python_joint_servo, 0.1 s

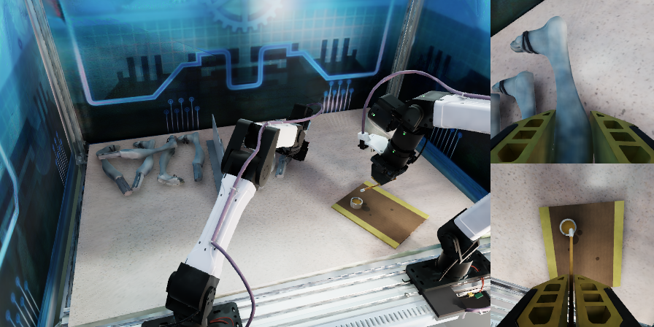R joints 22 70 54 -61 2 -1, 219 -222 131, 22 5 -97, 41 -91 4, 3. L joints -41 148 122 -20 -14 2, 524 -90 39, 67 -25 -70, -52 -83 -20, 31. Camera -428 303 751, 77 -20 -60, -24 -97 1
right.servo_j([0.392, 1.214, 0.943, -1.070, 0.040, -0.020])
right.gripper.move(0.003)
left.servo_j([-0.711, 2.591, 2.130, -0.352, -0.244, 0.036])
left.gripper.move(0.031)

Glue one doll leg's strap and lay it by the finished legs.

right.servo_j([0.391, 1.219, 0.925, -1.041, 0.008, 0.009])
right.gripper.move(0.000)
left.servo_j([-0.711, 2.630, 2.143, -0.367, -0.250, 0.030])
left.gripper.move(0.000)
